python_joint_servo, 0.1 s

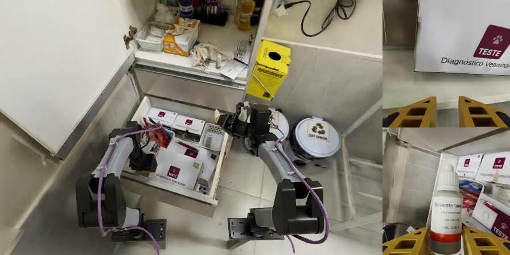R joints 2 78 50 -3 -46 44, 367 -97 -96, 57 74 -35, 10 -49 -87, 24. L joints 1 82 58 -70 15 11, 214 189 -215, -7 -27 -96, -16 -95 27, 15. Camera -128 9 590, 56 1 -83, -1 -100 -2
right.servo_j([0.037, 1.357, 0.877, -0.054, -0.807, 0.775])
right.gripper.move(0.024)
left.servo_j([0.018, 1.437, 1.006, -1.220, 0.270, 0.198])
left.gripper.move(0.015)

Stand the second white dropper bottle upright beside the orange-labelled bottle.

right.servo_j([0.040, 1.353, 0.879, -0.062, -0.808, 0.769])
right.gripper.move(0.000)
left.servo_j([-0.075, 1.546, 0.975, -0.895, 0.787, 0.017])
left.gripper.move(0.028)
